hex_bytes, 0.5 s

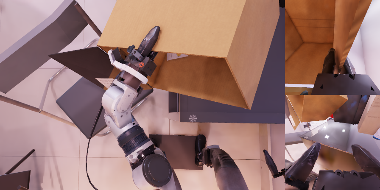R 429 746 -117, -33 25 91, 94 0 34, 79. L 19 454 175, 53 -4 84, -50 -82 27, 4. Camera 846, -3 100 9, 100 3 0

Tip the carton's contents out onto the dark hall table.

80080080080080080000065059385078D5BE7E9FFF
